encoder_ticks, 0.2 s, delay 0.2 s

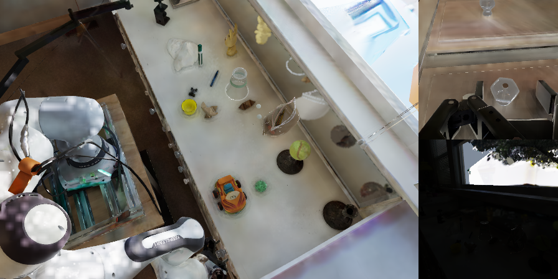R joints 67 -61 -142 -122 -13 172 -76, 280 -474 -172, 50 8 -86, -1 100 9, 66. Camera 236 -462 877, 17 37 -91, 91 -42 0
2814,1349,429,658,1899,4007,1178,66

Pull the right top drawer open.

2820,1337,424,672,1897,4010,1182,13
